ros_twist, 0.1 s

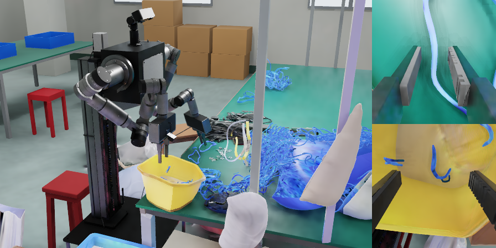R 241 -265 162, 0 0 -100, -6 -100 0, 55. L 252 265 21, 18 26 -95, 83 -56 0, 23. Camera 847 -1682 869, -32 88 -34, 94 34 0

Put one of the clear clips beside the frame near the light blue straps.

right_twist: {linear: {x: 0.000, y: 0.000, z: 0.000}, angular: {x: 0.00, y: 0.00, z: 0.00}}
right_gripper: {position: 0.055}
left_twist: {linear: {x: 0.000, y: 0.000, z: 0.000}, angular: {x: 0.00, y: 0.00, z: 0.00}}
left_gripper: {position: 0.025}
